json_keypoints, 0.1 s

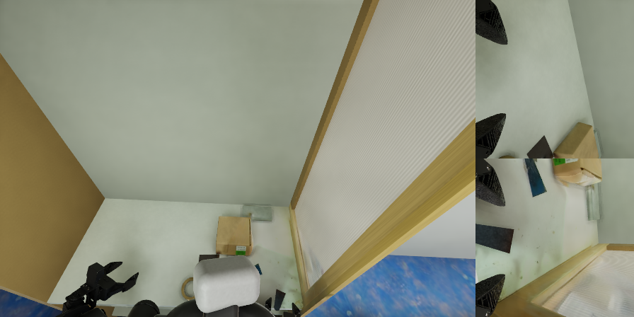R 193 -251 49, 84 -15 -53, -17 -99 0, 92. L 264 437 159, 74 -33 -59, -41 -91 0, 92. Camera -51 -26 1205, 70 1 -71, 4 -100 3
{"right": {"points": [93.1, -233.2, 112.8, 203.1, -195.3, 49.5, 183.8, -306.0, 49.3]}, "left": {"points": [175.7, 476.5, 229.8, 241.6, 386.0, 158.9, 287.2, 488.8, 159.3]}}

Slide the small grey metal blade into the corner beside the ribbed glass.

{"right": {"points": [93.2, -233.2, 113.1, 203.0, -196.3, 49.8, 184.1, -304.5, 49.4]}}
